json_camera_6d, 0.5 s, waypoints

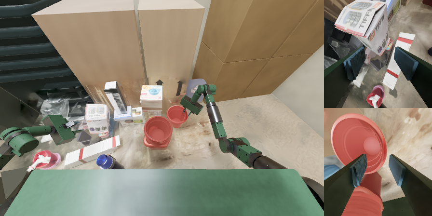R 200 40 896, -11 54 83, 78 56 -26, 42. L -519 117 682, 9 8 99, 61 78 -12, 54. Base. Camera 972, -1 -62 -79
{"right": {"position": [0.200, 0.040, 0.896], "rotation": [0.612, -0.623, 0.487, 0.783, 0.564, -0.262], "gripper": 0.042}, "left": {"position": [-0.519, 0.117, 0.682], "rotation": [0.787, -0.616, -0.025, 0.610, 0.784, -0.117], "gripper": 0.054}, "base": [0.000, 0.000, 0.000]}

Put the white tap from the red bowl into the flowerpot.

{"right": {"position": [0.200, 0.040, 0.896], "rotation": [0.611, -0.624, 0.487, 0.784, 0.562, -0.263], "gripper": 0.042}, "left": {"position": [-0.616, 0.210, 0.684], "rotation": [0.506, -0.855, -0.113, 0.861, 0.494, 0.122], "gripper": 0.053}, "base": [0.000, 0.000, 0.004]}
